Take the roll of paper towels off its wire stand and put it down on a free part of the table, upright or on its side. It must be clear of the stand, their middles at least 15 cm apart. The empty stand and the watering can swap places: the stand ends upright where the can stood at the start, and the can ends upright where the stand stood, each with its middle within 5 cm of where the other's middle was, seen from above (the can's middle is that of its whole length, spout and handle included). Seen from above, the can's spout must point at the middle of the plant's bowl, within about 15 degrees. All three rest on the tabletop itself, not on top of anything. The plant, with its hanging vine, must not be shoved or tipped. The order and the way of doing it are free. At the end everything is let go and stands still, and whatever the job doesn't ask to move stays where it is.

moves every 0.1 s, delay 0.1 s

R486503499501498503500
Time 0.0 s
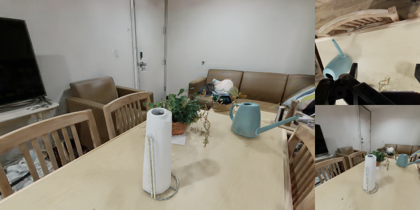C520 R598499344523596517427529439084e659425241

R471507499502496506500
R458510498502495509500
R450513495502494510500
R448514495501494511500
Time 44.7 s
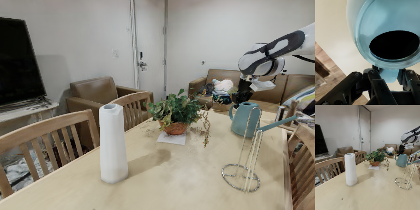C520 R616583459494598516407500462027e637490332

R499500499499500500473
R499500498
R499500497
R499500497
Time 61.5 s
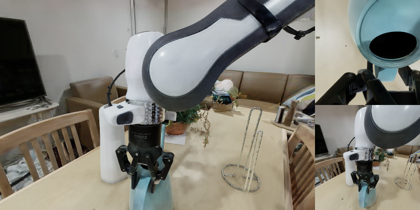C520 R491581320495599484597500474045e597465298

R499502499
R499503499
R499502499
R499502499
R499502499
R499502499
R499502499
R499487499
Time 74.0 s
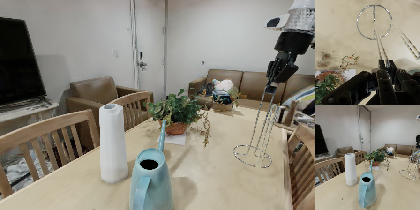C520 R591534370483598506471501404006e645425265

R523505530499497500494
R528505535499497500494
R522505530498496500494
R522505534498496499494
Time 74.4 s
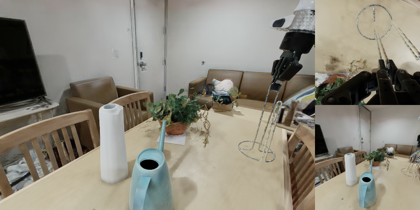C520 R599533377483598507471501404006e646426268

R521505537498496499494
R524505542499497499494
R519505535499497500494
R519506538499497500494
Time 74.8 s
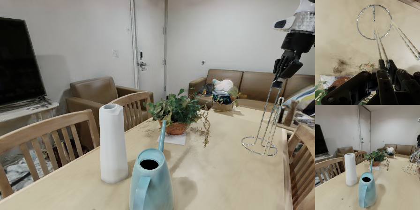C520 R607533387483598506471501404006e646427274

R519506541498496499494
R520506546498496499494
R515507539498496499494
R515508542499497500494
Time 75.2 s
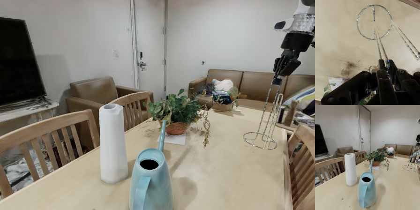C520 R613533395483598506471501404006e646429280

R515508544499497500494
R517507549499497500494
R514507540498496500494
R513509543498496500494
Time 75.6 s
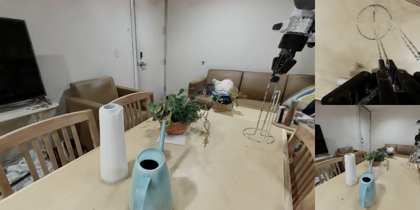C520 R618533405483598507471501404006e646432288

R513510546498496500494
R513509548499497500494
R514515552499497500494
R514520552499497500494
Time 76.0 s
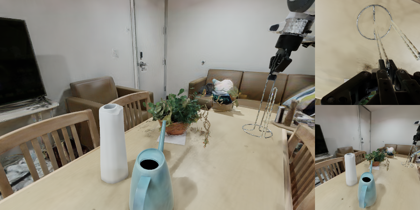C520 R622532415483598506471501404006e646437296

R512523547498496500494
R508529537498496500494
R504532528499496500494
R502532520499497500494
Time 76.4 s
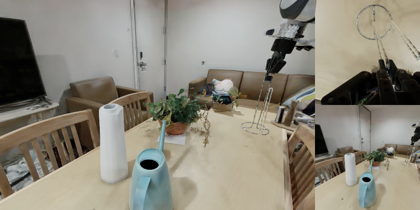C520 R626537426483598506471501404006e647443306

R500528515499497500494
R500524513500497500494
R500521511501497500494
R500520510501497500494
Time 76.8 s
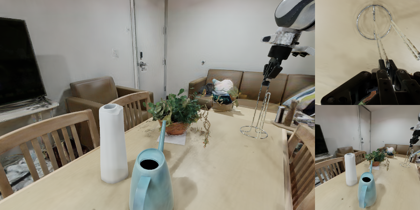C520 R626542428483599504471499404006e646447310

R500520509501497500494
R500519509501497500494
R500519509501497500494
R500519508501497500494
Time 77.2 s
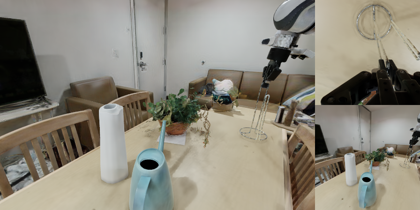C520 R626545428484599504471499404006e646448311

R500517508501497500494
R500515508501497500494
R499513507501497500494
R499512507501497500494
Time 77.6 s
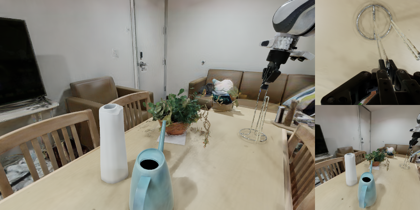C520 R626547429484599504472499404006e646449311

R499511507501497500494
R499511507501497500494
R499510507
R499508506
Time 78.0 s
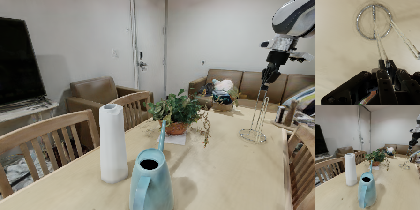C520 R627548429484599504473499404006e646449312

R499504504
R499500502
hold
hold
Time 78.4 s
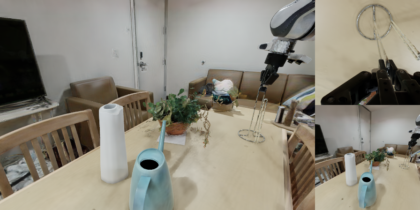C520 R626550431484599504474500403006e646451313

R500499498
R500499498
R501499498500501501540
R501499498500501500540
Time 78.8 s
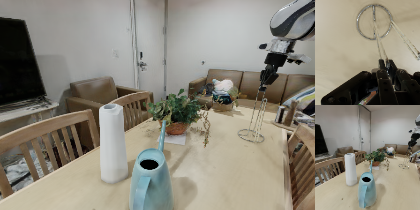C520 R626550431484599504474500403007e646451313

R501499498500501500540
R500500497500500500540
R499501497500500500534
R500501497500500500526
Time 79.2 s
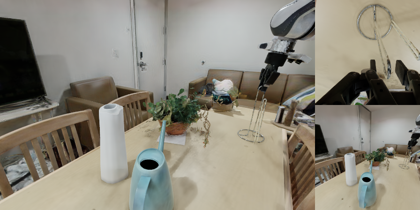C520 R626549431483599505474500403041e646451313

R500501497500500500518
R501501497500500500510
R501501497
R500500498
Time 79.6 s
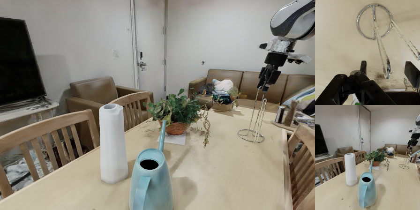C520 R626549431483599504474500403059e646451313

R500500498
hold
hold
hold
